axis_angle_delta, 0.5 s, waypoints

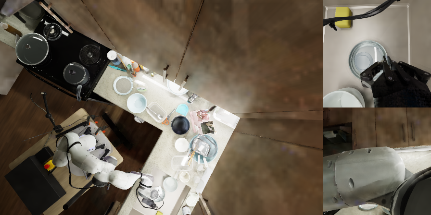R 109 -785 34, -37 -21 -90, -39 92 -5, 11. Camera 692 -266 1555, 4 4 -100, 76 -65 0

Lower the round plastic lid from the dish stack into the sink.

position: 0.1 0.2 0.4; rotation: 0.61 0.79 -0.05 0.4; gripper: 4.1
